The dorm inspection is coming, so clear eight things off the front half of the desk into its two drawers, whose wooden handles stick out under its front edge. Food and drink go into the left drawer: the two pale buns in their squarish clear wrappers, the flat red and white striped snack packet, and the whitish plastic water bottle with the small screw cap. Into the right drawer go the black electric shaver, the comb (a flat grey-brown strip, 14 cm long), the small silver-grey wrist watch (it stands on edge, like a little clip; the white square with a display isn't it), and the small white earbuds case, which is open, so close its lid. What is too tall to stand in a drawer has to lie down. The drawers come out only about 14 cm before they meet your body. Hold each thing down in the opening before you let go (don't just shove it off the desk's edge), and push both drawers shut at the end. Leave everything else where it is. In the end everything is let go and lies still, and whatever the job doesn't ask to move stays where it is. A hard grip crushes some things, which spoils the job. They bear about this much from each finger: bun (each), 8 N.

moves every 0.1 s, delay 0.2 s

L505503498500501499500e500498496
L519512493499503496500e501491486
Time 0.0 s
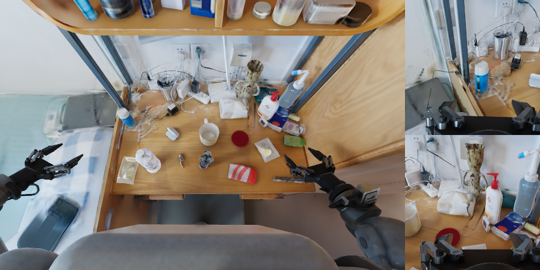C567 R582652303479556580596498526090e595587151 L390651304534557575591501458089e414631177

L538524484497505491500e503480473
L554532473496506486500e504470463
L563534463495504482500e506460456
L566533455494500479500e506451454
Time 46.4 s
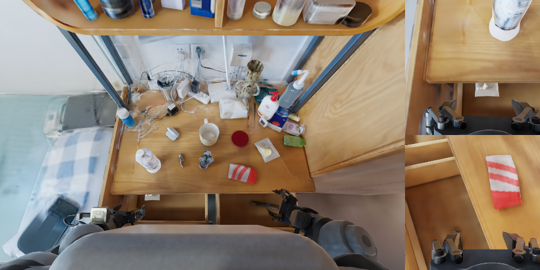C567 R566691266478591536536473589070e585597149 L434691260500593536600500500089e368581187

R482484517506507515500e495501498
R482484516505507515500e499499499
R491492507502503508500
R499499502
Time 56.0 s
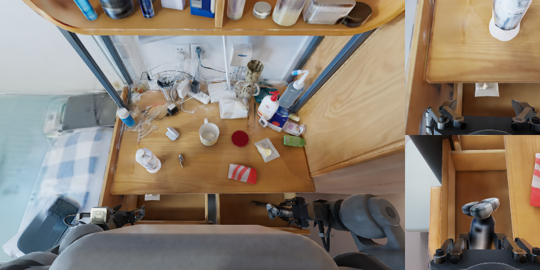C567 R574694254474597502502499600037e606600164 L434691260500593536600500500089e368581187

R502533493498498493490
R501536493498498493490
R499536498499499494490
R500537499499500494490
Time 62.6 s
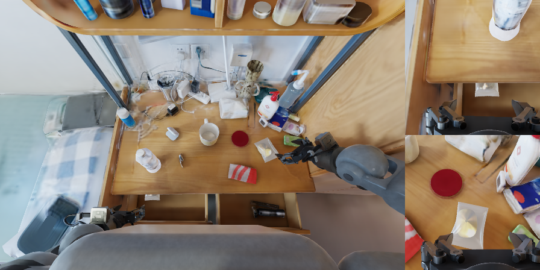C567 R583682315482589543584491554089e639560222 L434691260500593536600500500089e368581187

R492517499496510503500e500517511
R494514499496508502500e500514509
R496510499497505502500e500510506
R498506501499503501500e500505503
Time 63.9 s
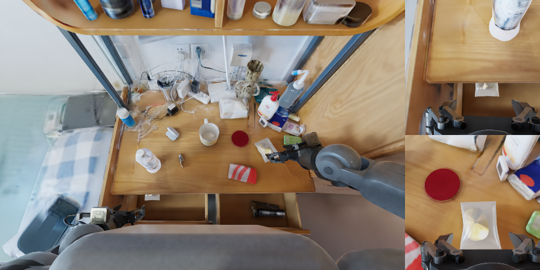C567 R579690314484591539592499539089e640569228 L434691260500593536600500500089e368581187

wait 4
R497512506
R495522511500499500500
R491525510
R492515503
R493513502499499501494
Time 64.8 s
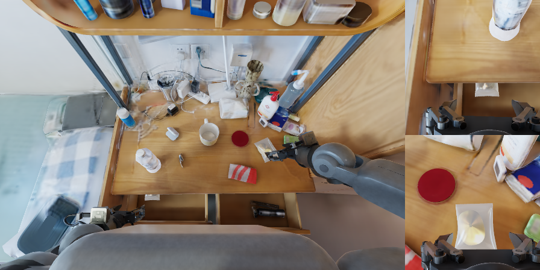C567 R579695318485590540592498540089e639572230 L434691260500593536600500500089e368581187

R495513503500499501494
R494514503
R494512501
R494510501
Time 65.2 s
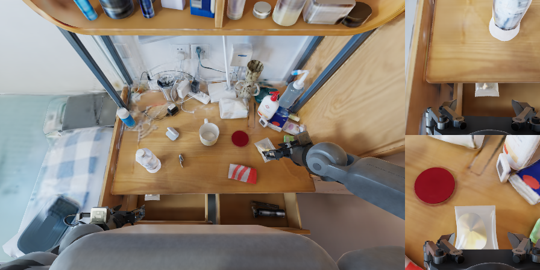C567 R578700320484590540592498540084e639577233 L434691260500593536600500500089e368581187

R495509500
R495507500
R496507500
R496507500
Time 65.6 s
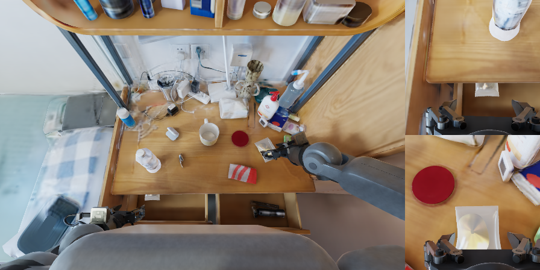C567 R577703321484590540591498540083e638580235 L434691260500593536600500500089e368581187

R496507500
R496505499
R496503498
R497502498
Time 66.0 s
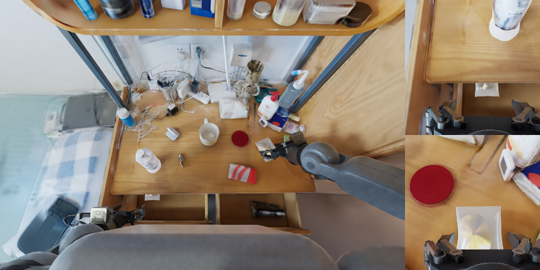C567 R577705322484590540591498540083e638582236 L434691260500593536600500500089e368581187

R497501498
R497501498
R497501498
R497501498
R498501499
hold
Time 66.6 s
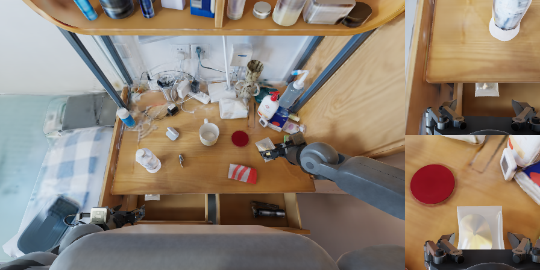C567 R576705322484590540591499540083e638582236 L434691260500593536600500500089e368581187

hold
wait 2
R500500500499500500495
R500500500500500500495
R500499502500500500494
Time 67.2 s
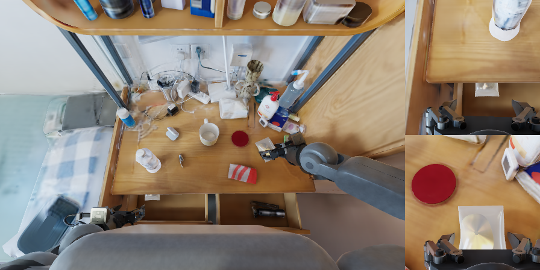C567 R576706321484591539591499541083e638582236 L434691260500593536600500500089e368581187

R501499501500500500494
R501499501500500500494
R500499501500500500494
R501499501500500500495
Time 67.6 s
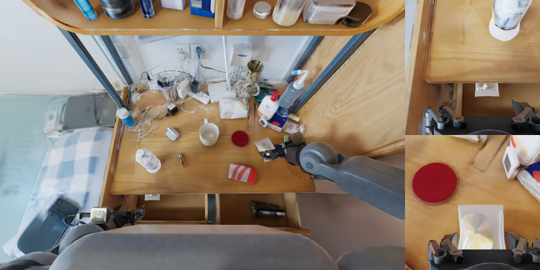C567 R576706321483591539591499541076e638582236 L434691260500593536600500500089e368581187

hold
hold
hold
hold
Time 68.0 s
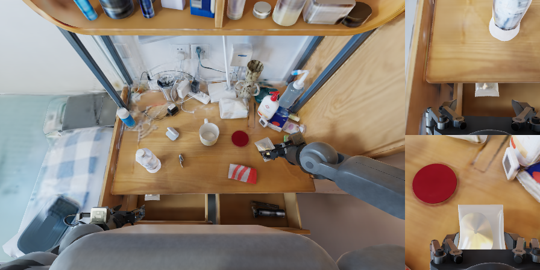C567 R576706321483591539591499541072e638582236 L434691260500593536600500500089e368581187

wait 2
R500492499
R499484499
R492471493
R486462485
R481458478
R480459476
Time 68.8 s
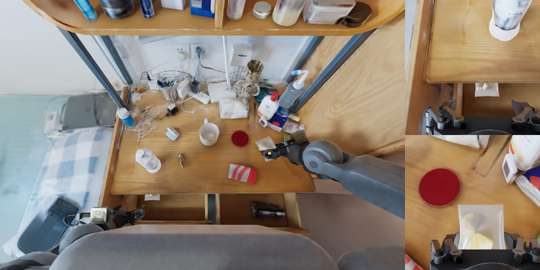C567 R574698319483591538591500540071e638578234 L434691260500593536600500500089e368581187

R481462476
R482465478
R490480488
R496492496
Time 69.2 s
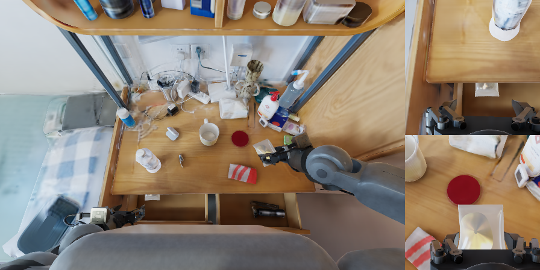C567 R567683310483591538591500541071e640570229 L434691260500593536600500500089e368581187

hold
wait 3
R495503497499501501500e500504503
R480511490495502505500e499514509
R457521478490503510500e497529518
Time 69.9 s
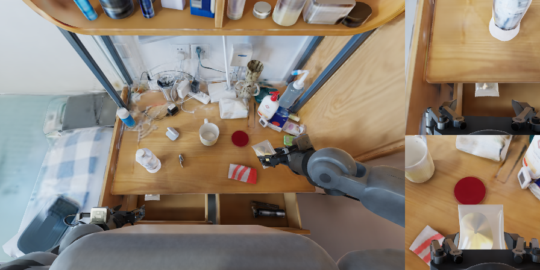C567 R565679308483591539591499541071e640568228 L434691260500593536600500500089e368581187

R439529466484504513500e494542526
R422531454480504516500e489552532
R411527444477503517500e483557534
R407519435474501516500e477560534
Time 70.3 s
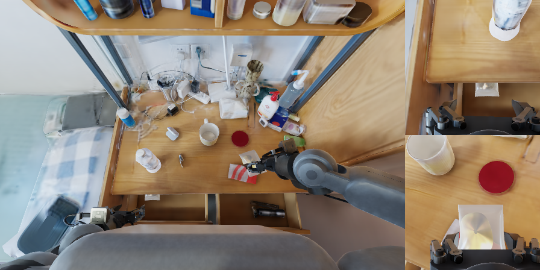C567 R548688297473593524593518533071e638579234 L434691260500593536600500500089e368581187

R409510429474499514500e472559532
R416502430475497513500e470554527
R428495435478496511500e471546522
R447492448483496507500e475535516
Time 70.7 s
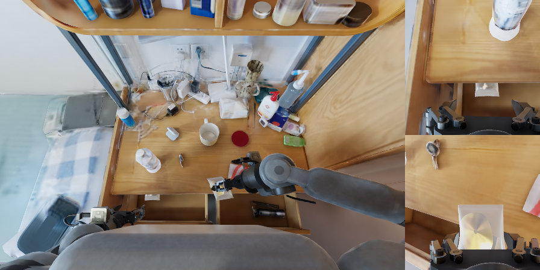C567 R514694272455589492587546519071e630599246 L434691260500593536600500500089e368581187

R467493466490497504500e483522510
R485497486496499502500e492510504
R495501495
R499502498
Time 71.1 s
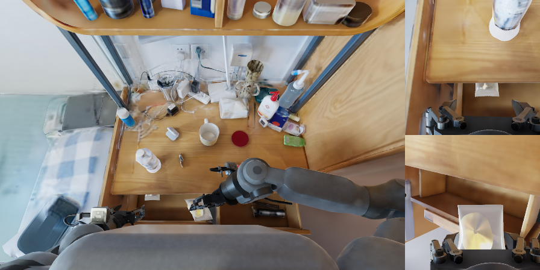C567 R496691254448581473582556512071e622611252 L434691260500593536600500500089e368581187

R499501498
R499501498
R499501498
hold
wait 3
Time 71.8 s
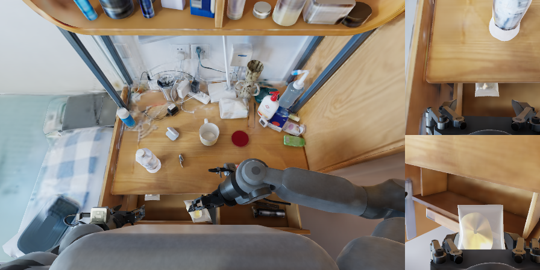C567 R496692254448581473581557512071e621613252 L434691260500593536600500500089e368581187

R495510501501503497500
R489519502501507494500
R484521498501508493500
R482521497501508493500
R481521496501507493500
R482522497501507493500
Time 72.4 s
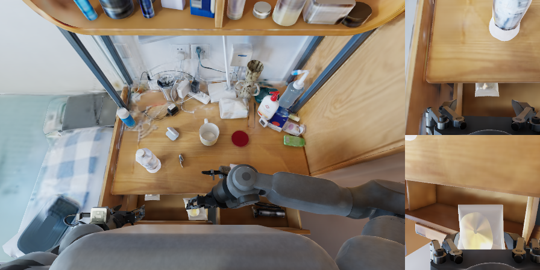C567 R493699255453586480587548504071e616619253 L434691260500593536600500500089e368581187

R483522498501506493500
R486523499502505492500
R490524501502502490500
R493525501502499489500
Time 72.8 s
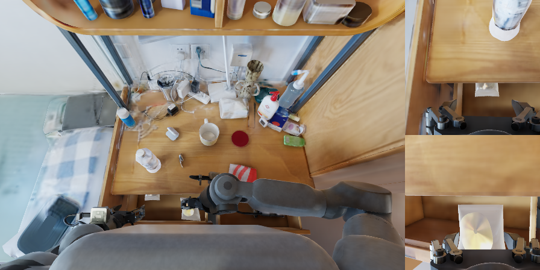C567 R487710256464592488593536495071e603630255 L434691260500593536600500500089e368581187

R494525505503498489500
R494525506503498489500e466510520
R494526505504498491500e470506519
R496527506505498492500
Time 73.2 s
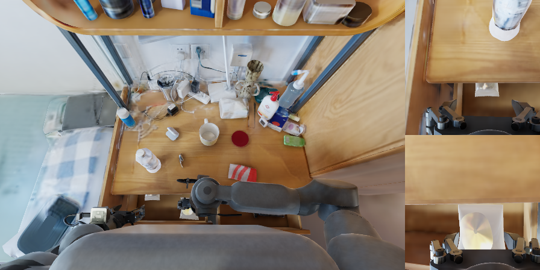C567 R487721256480598490598520496071e591636259 L434691260500593536600500500089e368581187

R499528504504499493500
R498528503504499493500
R499529502504500493500e475506508
R498529501504500493500e473505508
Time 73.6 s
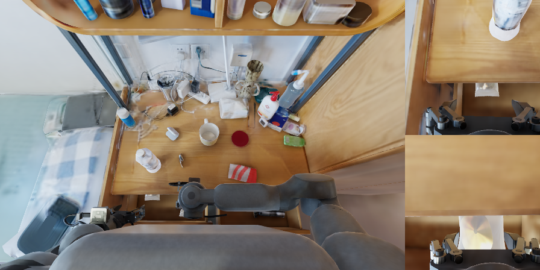C567 R487731259490599496599510499071e582639263 L434691260500593536600500500089e368581187

R498526504504499494500
R497522504503499494500
R498514501501499497500
R498506500
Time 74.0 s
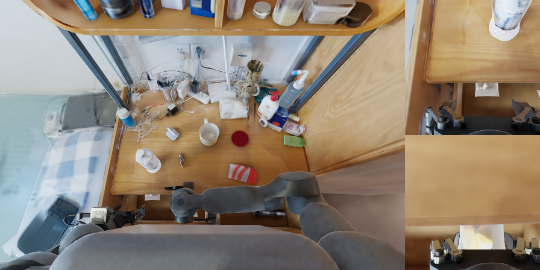C567 R487742259499600501600501499071e574641264 L434691260500593536600500500089e368581187

R500503500500500500512
R501502500500500500512e499498505
R500501500500500500509e499498505
R499499503
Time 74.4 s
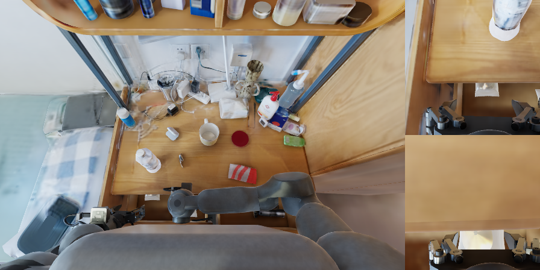C567 R487744259501600501600499499078e571642264 L434691260500593536600500500089e368581187

R498499503
R499499502
hold
R500487499499500501500
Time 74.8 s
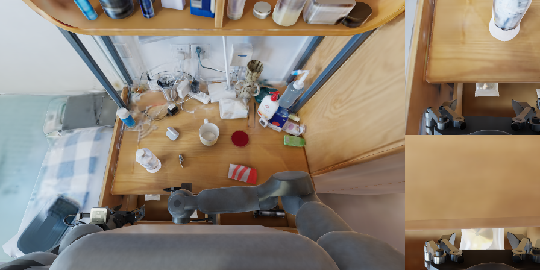C567 R486744259501600501600499499083e571641265 L434691260500593536600500500089e368581187

R500474497497500503500
R500456497494500505500
R502445497492500506500e524480520
R500439499494501509495e530475522
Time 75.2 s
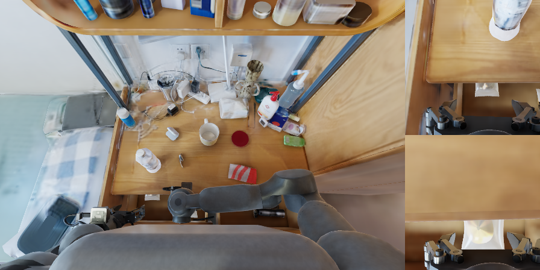C567 R486737258499600497600501500083e574640267 L434691260500593536600500500089e368581187

R502439502497501511495
R506444501497502512494
R508449501498502513494
R514460503498503515494e556466494
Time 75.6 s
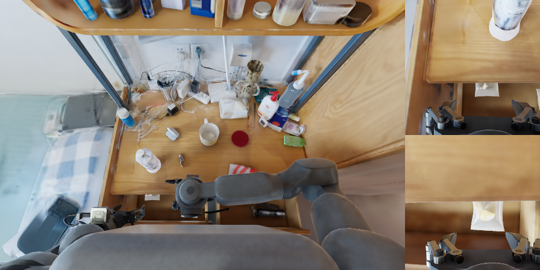C567 R485714256485598489599515498079e586631272 L434691260500593536600500500089e368581187

R518467503498503517494e564460484
R520485505500502509494
R514497502500502501494
R503500500500501500494
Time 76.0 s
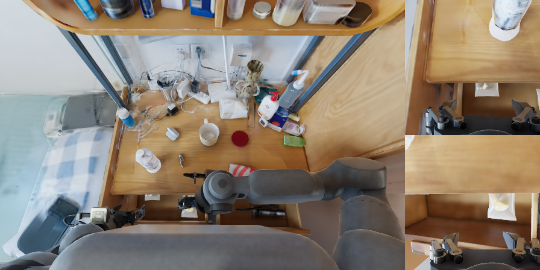C567 R488699256464592487593536496071e604621269 L434691260500593536600500500089e368581187

R501499499499500500494
R501500499499500500494
R501500500500500500494
R500500500500500500494
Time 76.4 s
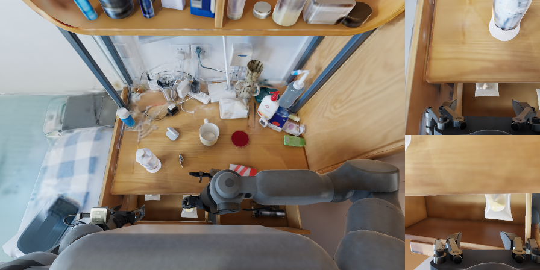C567 R490698256463592487593536495063e607619267 L434691260500593536600500500089e368581187

R500500500500500500494
R500500499500500500494
R500500499500500500494
R500500499500500500494
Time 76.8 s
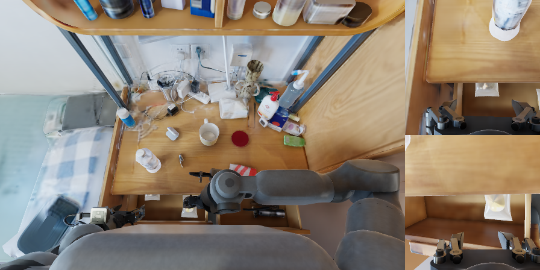C567 R490698256464592487593536495056e608619267 L434691260500593536600500500089e368581187

hold
hold
hold
hold
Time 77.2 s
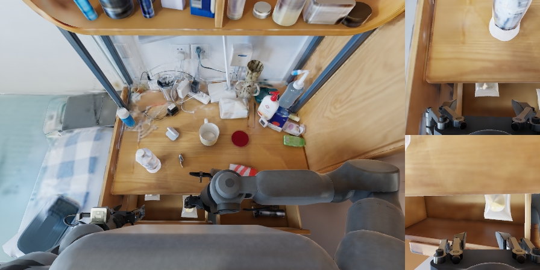C567 R490698256464592487593536495049e607619267 L434691260500593536600500500089e368581187

R498500506502498500500e498502500
R492501522508494501500e493506502
R485501544516489501500e486511503
R481499562522485500500e480516504
R479495573526484498500e476518504
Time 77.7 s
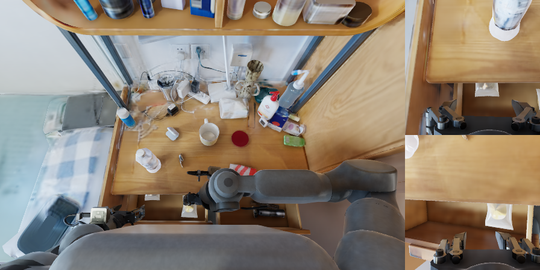C567 R489699263464593493593537504049e606620268 L434691260500593536600500500089e368581187

R482491577527486496500e474518503
R486487571524489495500e476517502
R491487558519492495500e480514501
R494491537511496497500e487509500
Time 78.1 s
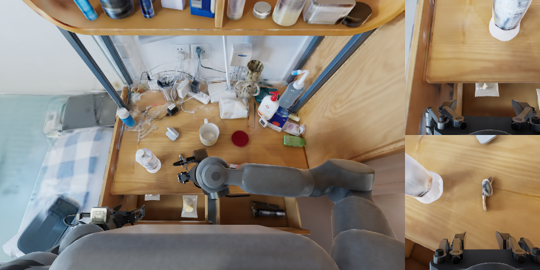C567 R483696292467592519590524537049e598626269 L434691260500593536600500500089e368581187

R497496515504499499500e493504500
R499499504
hold
hold
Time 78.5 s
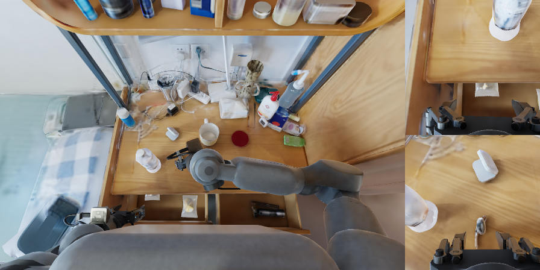C567 R481693305469590530588516544049e592630269 L434691260500593536600500500089e368581187

hold
R496511506500501499500
R492522511500502499500
R490526509e490496515
R491524506e492492517
R495515507
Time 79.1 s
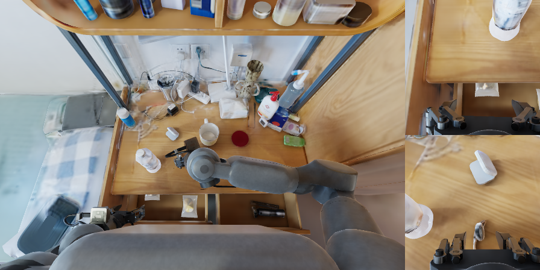C567 R479699308470590531589515543049e590631270 L434691260500593536600500500089e368581187

R496510505
R497504502501500500494
R499501501501500500494e499495507
R499500499500500500487e500495506
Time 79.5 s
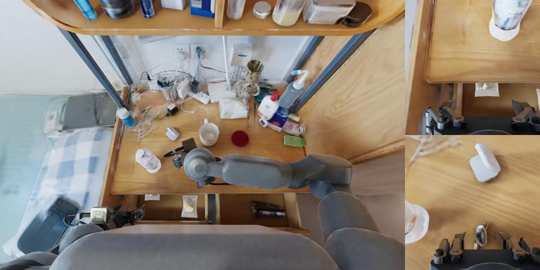C567 R477705310471590531589514543048e588629273 L434691260500593536600500500089e368581187

R499499501500499500487
R500499501500500500487
R500500500500500500487
R500500500500500500487
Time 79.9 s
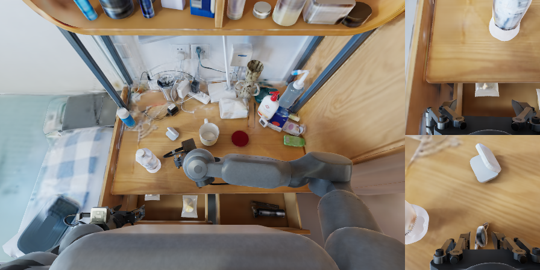C567 R477705310471590531589514543031e588628275 L434691260500593536600500500089e368581187

R500500500500500500487
R500500501500500500488
R500500500500500500490
R500500500500500500491
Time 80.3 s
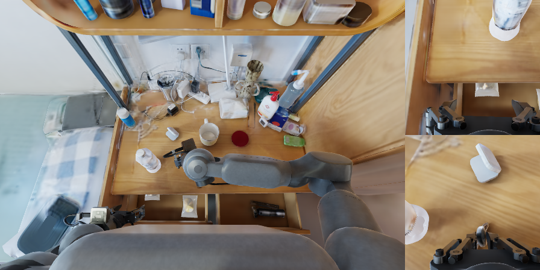C567 R477705310471590532589514543017e588628275 L434691260500593536600500500089e368581187

R500500500500500500495
R500501499500500500492
R500501499500500500493
R500501499499500500493
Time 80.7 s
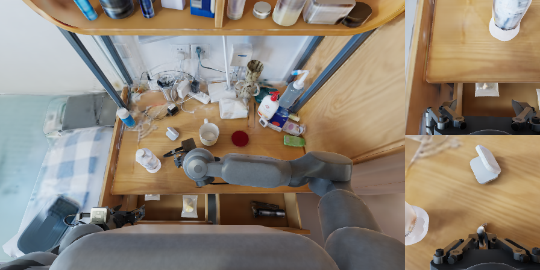C567 R477704310471590532589514543012e588628275 L434691260500593536600500500089e368581187

R500501498499500500495
R501501499500500500495
R501501499500500500495
R501495499500500500504
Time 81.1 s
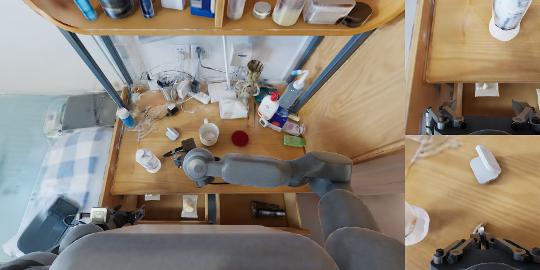C567 R477704310470590532589514543008e588628275 L434691260500593536600500500089e368581187

R501489499
R506479496
R510471493e513484509
R511477493e514483509
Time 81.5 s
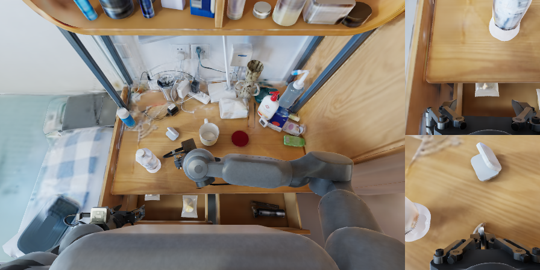C567 R478703308471591531589514543008e589627275 L434691260500593536600500500089e368581187

R509486497
R508492498
R505493497
R505494498
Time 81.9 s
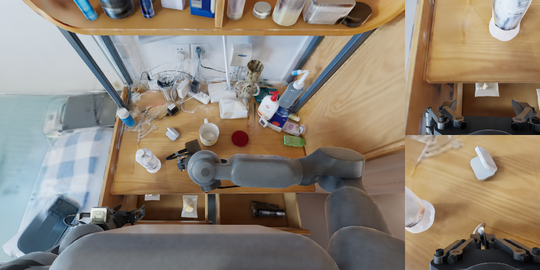C567 R481696305470590531589514543008e593623277 L434691260500593536600500500089e368581187

R504495498e505491506
R505495498e505490507
R504493499
R502494500
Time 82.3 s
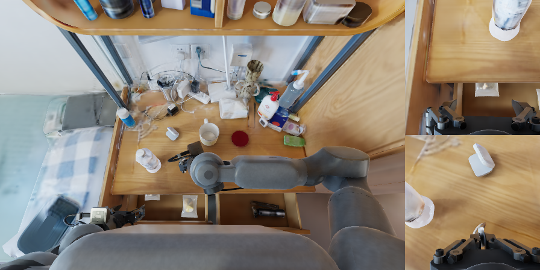C567 R483695303471590531589514542008e595622277 L434691260500593536600500500089e368581187

R500496502
R500497503
R500497503
R500497503
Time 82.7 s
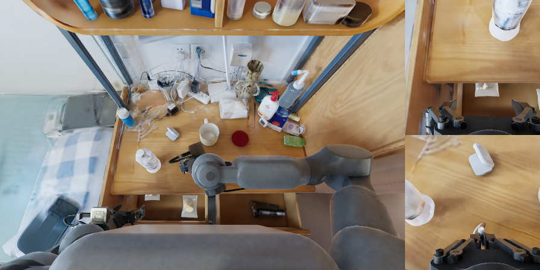C567 R484694303471590531589514543008e596620278 L434691260500593536600500500089e368581187

R500497503
R500498502
R500498501
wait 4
R500499501500501501500e502502496
R503496502501504504500e508509483
R509494501502509507500e517517465
